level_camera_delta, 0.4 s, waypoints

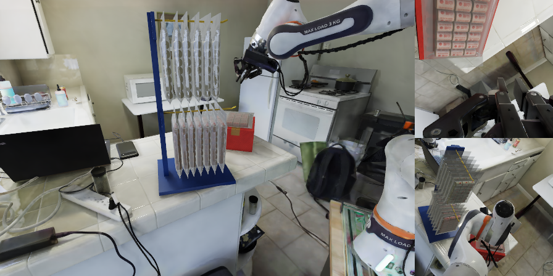R 146 141 925, -33 80 50, -93 -37 -1, 16. Camera 466, 0 42 91, 100 0 0

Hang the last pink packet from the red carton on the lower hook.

R541501600482497526501
